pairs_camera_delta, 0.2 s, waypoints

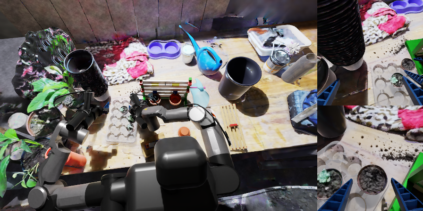R -159 -13 1175, -44 -31 84, 80 -56 21, 68. L -334 -16 992, 11 -50 86, 99 12 -5, 101. Camera 1137, -2 -39 -92

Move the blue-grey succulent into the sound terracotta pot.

R: position x=+21 y=+4 z=-38 rotation rx=+0.5 ry=-0.6 rz=+0.7 grip=+1 | L: position x=+0 y=+0 z=+0 rotation rx=-0.1 ry=+0.0 rz=+0.0
